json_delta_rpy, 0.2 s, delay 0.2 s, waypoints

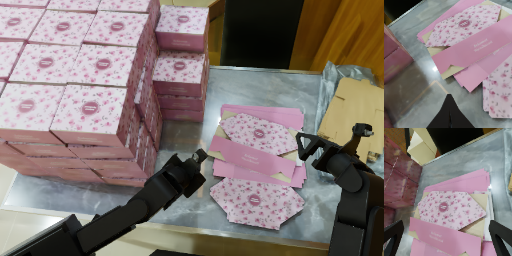R 464 -236 183, 78 37 -50, 6 -85 -53, 99. L 390 57 132, 69 -40 -61, -63 -75 -21, 0. Camera 132 -3 834, 46 12 -88, 14 -99 -6

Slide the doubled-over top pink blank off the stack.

{"right": {"position": {"x": 10.6, "y": -6.4, "z": -17.7}, "rotation": {"roll": 7.0, "pitch": 4.0, "yaw": 1.7}}, "left": {"position": {"x": 12.4, "y": -9.1, "z": -18.3}, "rotation": {"roll": -1.3, "pitch": 1.4, "yaw": 3.5}}}
